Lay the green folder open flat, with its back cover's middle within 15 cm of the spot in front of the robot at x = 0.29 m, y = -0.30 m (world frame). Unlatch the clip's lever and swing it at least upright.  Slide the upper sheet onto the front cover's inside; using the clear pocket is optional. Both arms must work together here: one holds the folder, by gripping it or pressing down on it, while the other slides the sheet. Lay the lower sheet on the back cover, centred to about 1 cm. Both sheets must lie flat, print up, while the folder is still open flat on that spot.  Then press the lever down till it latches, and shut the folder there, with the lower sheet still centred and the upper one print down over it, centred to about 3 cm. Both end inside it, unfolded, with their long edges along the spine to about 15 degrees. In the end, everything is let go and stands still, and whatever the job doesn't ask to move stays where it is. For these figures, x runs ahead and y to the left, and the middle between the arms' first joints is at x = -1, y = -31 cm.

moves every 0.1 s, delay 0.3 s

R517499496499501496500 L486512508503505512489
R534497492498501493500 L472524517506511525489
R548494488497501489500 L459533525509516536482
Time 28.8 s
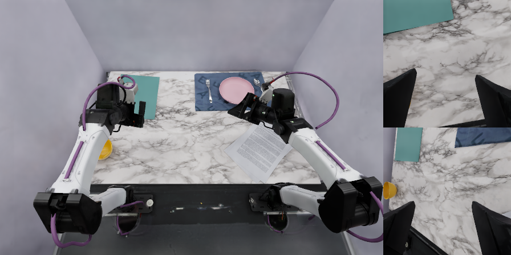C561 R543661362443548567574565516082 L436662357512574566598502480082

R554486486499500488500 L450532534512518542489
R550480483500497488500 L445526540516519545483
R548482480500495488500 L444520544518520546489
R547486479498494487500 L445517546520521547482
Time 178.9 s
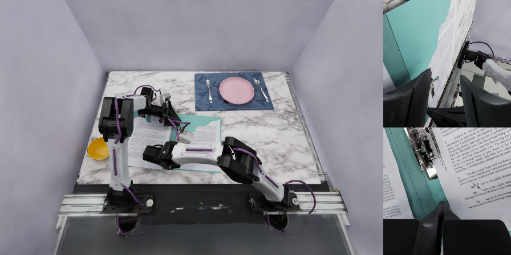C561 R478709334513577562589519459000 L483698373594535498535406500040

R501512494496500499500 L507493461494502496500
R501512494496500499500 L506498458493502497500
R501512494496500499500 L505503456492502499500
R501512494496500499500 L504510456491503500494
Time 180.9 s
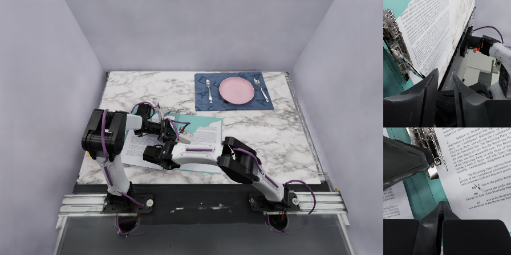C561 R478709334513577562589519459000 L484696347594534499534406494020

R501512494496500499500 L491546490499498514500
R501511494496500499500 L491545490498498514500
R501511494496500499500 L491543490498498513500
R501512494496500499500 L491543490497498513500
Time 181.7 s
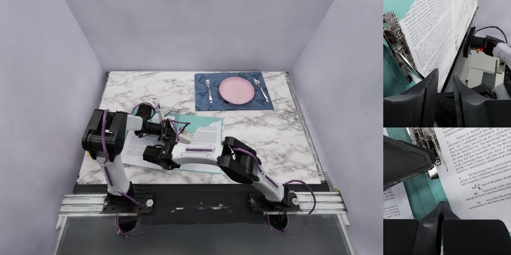C561 R478709334513577562589519459000 L484697347594535499535407491020

R501512494496500499500 L495517499500499508500
R501512494496500499500 L496509501500499506500
R501511494496500499500 L496508501500499506500
R501511494496500499500 L496508501499499506500
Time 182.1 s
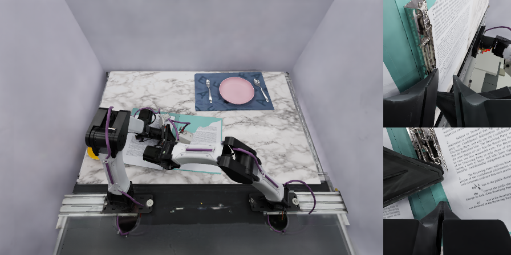C561 R478709334513577562589519459000 L483705344591540499540409494019

R501512494496500499500 L496508501499499506500
R501512494496500499500 L496508501499498505500
R501512494496500499500 L496508500499498506500
R501512494496500499500 L497508500499498506500
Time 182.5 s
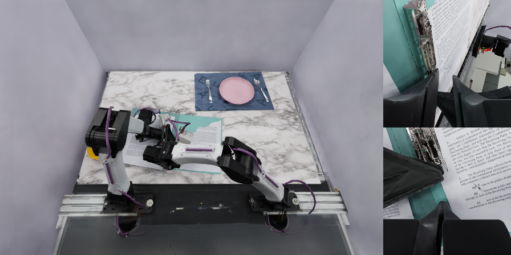C561 R478709334513577562589519459000 L483705344592540498540409493019

R501512494496500499500 L497508500499499505500
R501512494496500499500 L496508501499498505500
R501512494496500499500 L496508501499498506500
R501512494496500499500 L497508500499498506500
R501512494496500499500 L497500501499499507500
R501512494496500499500 L497492502499498508500
R500497492496500499500 L496479504501499512500
R500482491496500499500 L496466508503500514500
R499467490496500499500 L497451511505502514508
R498454489497500500500 L498439513506503512507
R505445490498499501514 L488442512506502514506
R513443490499498501506 L476451509505501518500
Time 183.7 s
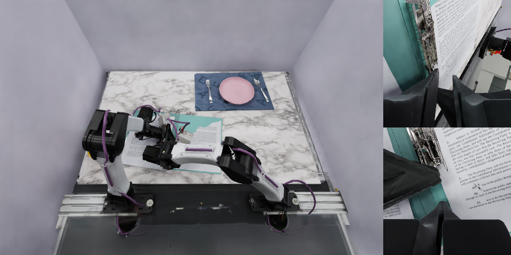C561 R478709333514578561589517458000 L481704344585552499552415492020

R538450489497494501508 L457468508504498523500
R556452488496490502500 L443481509504496527500
R569456488494486503510 L432487512505493529500
R563459494495485506506 L429488515507493531500
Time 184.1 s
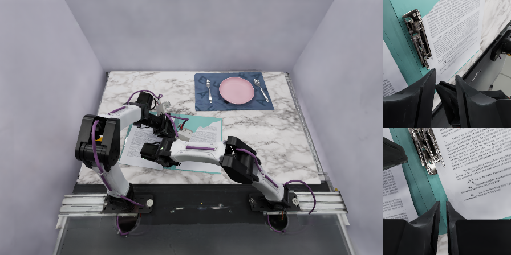C561 R481703332516580558590512458006 L477693350573568503568429482027

R557466497495484507510 L430486517510494531500
R556473495495483506507 L431485520511494531500
R556477493495482505511 L431485521512493531495
R558477493495482505507 L431485524513493532495
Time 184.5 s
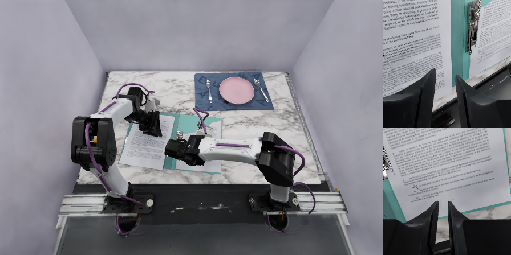C561 R506696327515584553594503467014 L456695354546588508588455484027

R559478493495481504511 L439490522512494523500
R560479493495481504507 L447495523512496515500
R561481491495480502511 L456502521510496506500
R562484490494479501507 L463510517508498501500
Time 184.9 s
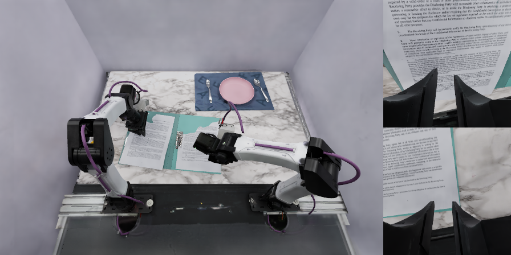C561 R528693325509588547598501479027 L435698357513598514598489484022

R564485488494478500511 L480510512505499498500
R567488486493477499507 L493507508503499496500
R568489484492475498511 L503499508504499495500
R567490483492474498506 L506495508504499494500
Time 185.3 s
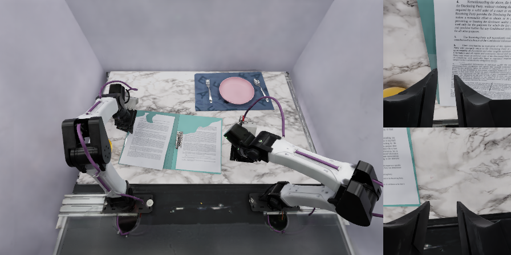C561 R550690324503591541599502490040 L420700361501598521599502486022

R542493486494476499500 L507494506504498494500
R517495488497479501500 L507495505503498494500
R496496492500481502500 L506495505503498495500
R492495495502487503500 L505495504503498495500
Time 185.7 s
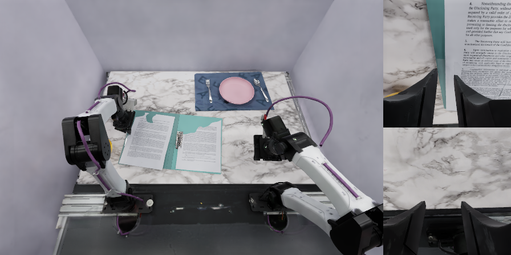C561 R574687322501594534600499498051 L418702362500598521599503485022

R494494497503493502500 L504495504503498496500
R494493498503496502500 L503495503502498497500
R495494499503498502500 L502495502
R496496500 L501495502
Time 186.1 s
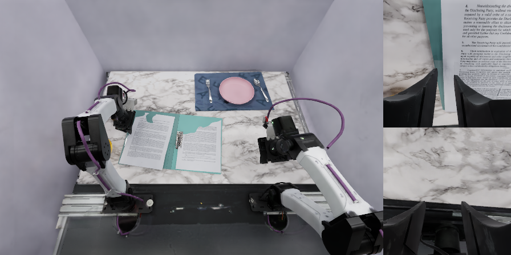C561 R577688320497595530599499512051 L419702362503598522599501485022

R498498501 L500495502
R499498501 L499495502
R500499502 L499496502
R500499502 L499496502
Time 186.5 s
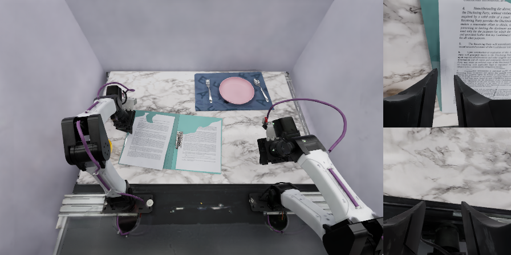C561 R576687319495595531599500515051 L419702362505597522599498487022

R500498502 L499496501
R500498502 L499497501
R500499502 L499498501
R500499502
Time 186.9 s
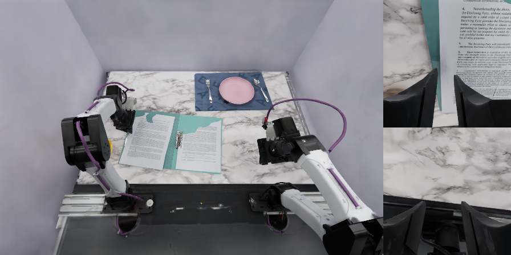C561 R576687319495595531599501515051 L420701362505597523599498487022

R500499502
R500499502
R500499502
R500499502
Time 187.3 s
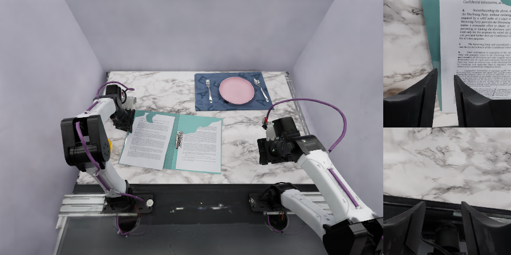C561 R576687319495595531599501515051 L419701363505597524599499487022

R500499502
R500499502
R500499502
R500499502 L499508500500502501500
R500499502 L500514501500503501500
L500518501500504501500
L500521500500504501500
L501524497498504500500
L501527494497503500500
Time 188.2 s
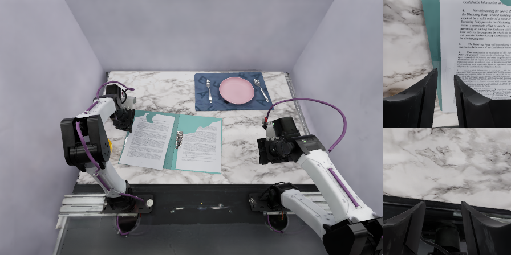C561 R576686319495595531599501515051 L419700363505597524599499486022

L501527493496503500500
L502528492496503500500
L502528493496502500500
L502528493496502500500
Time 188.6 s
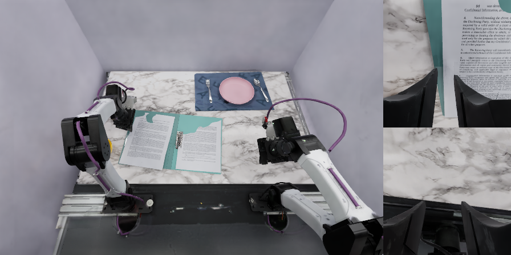C561 R576686319495595532599501515051 L419702365504596527599500485022

L502525492496502500500
L502522492496502500500
L502520492496502500500
L502519492496502500500
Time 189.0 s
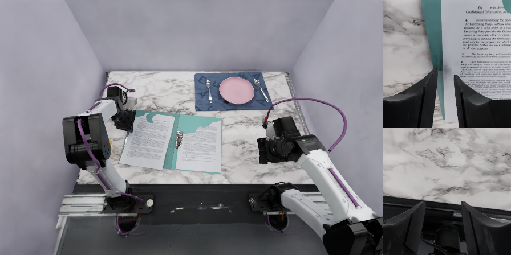C561 R576686319494595532599501515051 L419704365504596527599500485022

L502519491496502500500
L502519491496502500500
L502517491496502500500
L502511495
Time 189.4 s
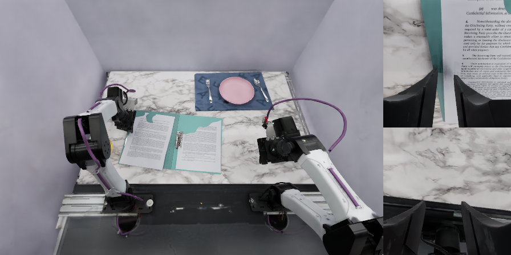C561 R576686319494595532599501515051 L419705365504596527599500484022

L501505497
L501504497
L501504497
L502504497
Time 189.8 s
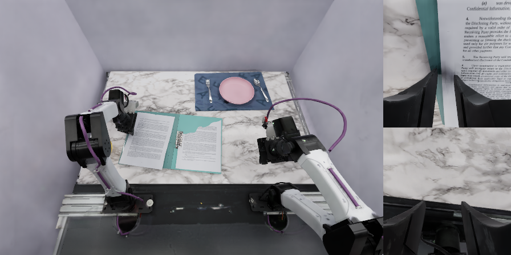C561 R576686319494595532599501515051 L419708364505597524599499484022

L502504497
L501504497
L501504497
L502505497
L502505497
L501504497
L502504497499501500477
L502504497499501500477
L501504497499501500487
L501504497499500500492
L501504497499500499492
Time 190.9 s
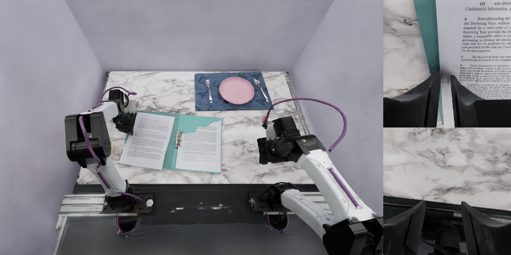C561 R576686319494595532599501515051 L419708364505597524599499483011

L501504497499500499492
L502500497
L501497497
L501493497
L501489497
L501485497
L501482497
L501478497
L501474499
L501475500
L500476502
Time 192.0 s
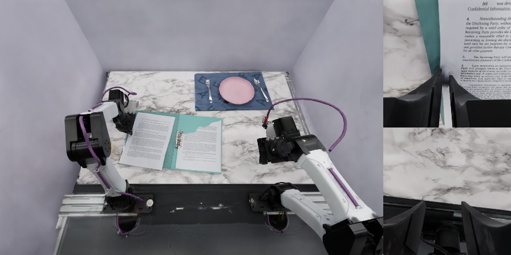C561 R576686319494595532599501515051 L419708363505597524599499483008

L500478503
L500478505
L500478505503500500492
L500478506503500500492
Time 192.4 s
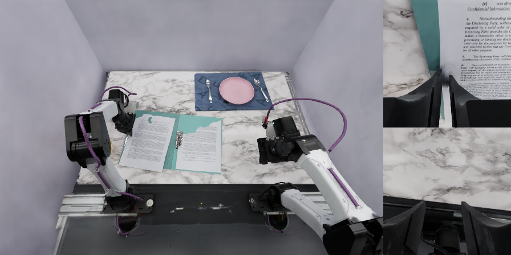C561 R576686319494595532599501515051 L419708362505598521599498483008

L500480507504500500492
L500485507504500500492
L500493503
hold
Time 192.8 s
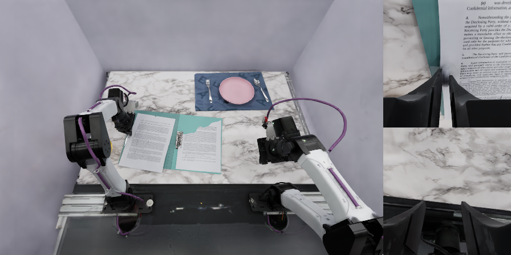C561 R576686319494595532599501515051 L419705362505598521599498483008

L501502500
L501502501
L500502501
L500502501
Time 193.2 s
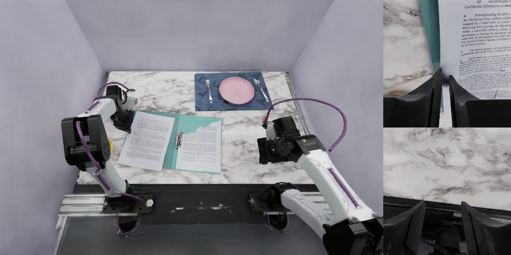C561 R576686319494595532599501515051 L419702363505597523599499483008

L500502501
L501502501
L500502501
L500502501
L500502501
L500502501
L500502501
L507485500500498500492
L515467500500497500492
L522451499500495501492
L527440495500494501492
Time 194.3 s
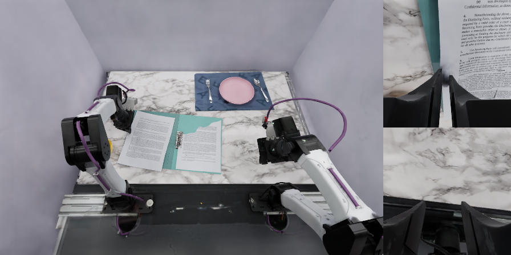C561 R576686319494595532599501515051 L419702363505597523598499483008

L532437489499493501492
L534439484497492500492
L540444480496493500492
L545447478495493500492
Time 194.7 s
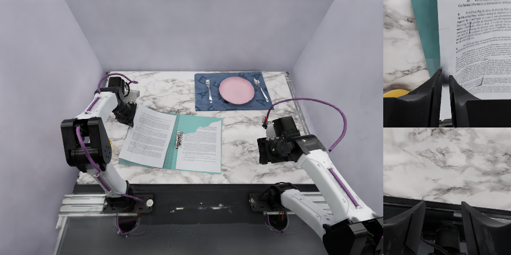C561 R576686319494595532599501515051 L426689366506596526599498483008

L549451476495494500492
L550452477495494499492
L546465478495493498492
L542478479494493497492
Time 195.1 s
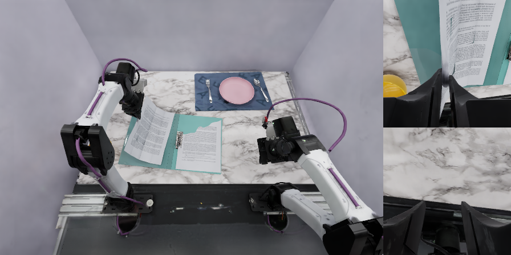C561 R576686319494595532599501515051 L440672366508596527599497484008

L538492481492493497492
L539499484492493497492
L542500488493494496492
L542500489495495495492
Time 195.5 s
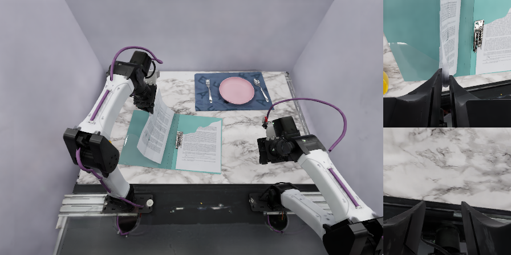C561 R576686319494595532599501515051 L456659363512595528598492484008

L543503490496495495492
L544507491496495494492
L541509493497495494492
L544511497498495493492
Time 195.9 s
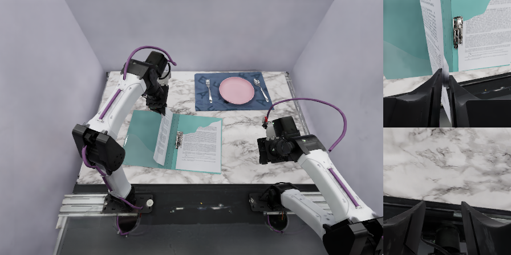C561 R576686319494595532599501515051 L469658360516596524598487486008

L545513498499495493492
L543514499499496494492
L542522498499496495492
L540528498498496497492
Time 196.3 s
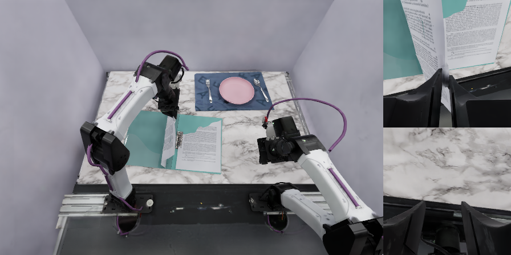C561 R576686319494595532599501515051 L481660357521595522597482487008

L536530498498496498492
L536535497498496499492
L536538497498496499492
L532536498499496499492
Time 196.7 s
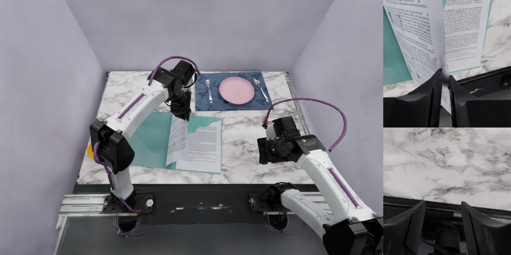C561 R576686319494595532599501515051 L494664356526594522596477487008

L532538499500496500492
L532539499500496500492
L528537499500496501492
L528540499500496502492
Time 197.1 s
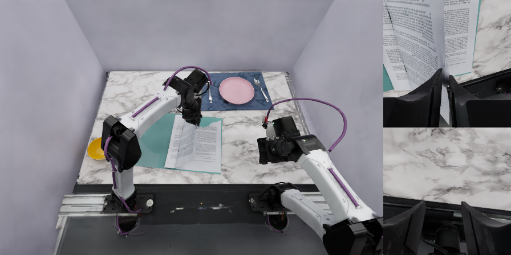C561 R576686319494595532599501515051 L504672355528594520596474487008

L528541499501496503492
L523537499501496503492
L524539498501496504492
L522539499501496504492
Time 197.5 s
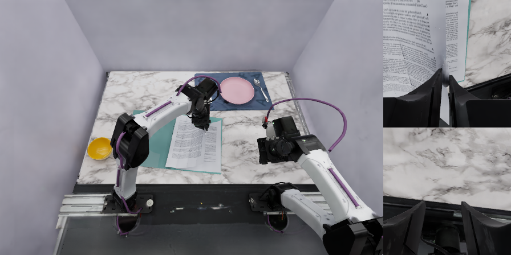C561 R576686319494595532599501515051 L514681354529594520595473487008

L517533500502495504492
L517530501502496504492
L515523502503496503492
L513518503503496502492
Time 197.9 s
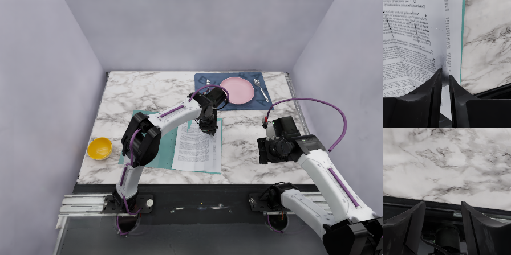C561 R576686319494595532599501515051 L522691353527594518596475488008

L513517504504496502492
L512514504504496502492
L511512505504497502492
L509509504503497502492
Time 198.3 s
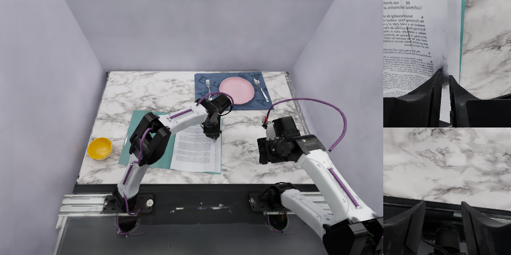C561 R576686319494595532599501515051 L525698352524595518597477488008

L507508504503497502492
L506508504503497502492
L506509503503497502492
L507511502503497502492
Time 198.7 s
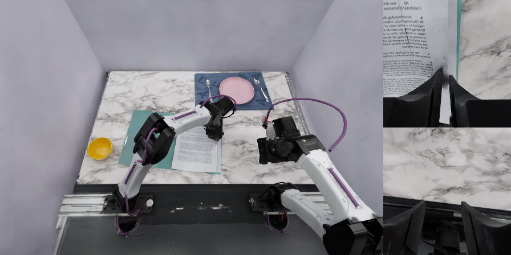C561 R576686319494595532599501515051 L528701352524595518597478489008

L507510502503497502492
L506508502503497502492
L504505503503497501492
L503503503503497501492
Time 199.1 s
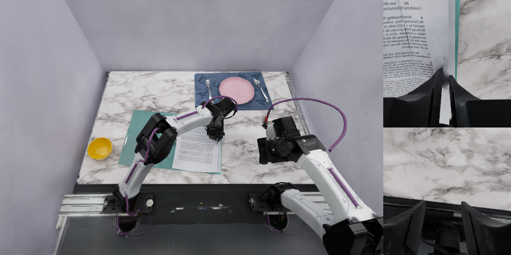C561 R576686319494595532599501515051 L529703352523596519597479489008

L502503503503498501492
L502503502503498501492
L502504502503498502492
L501503501502498502492
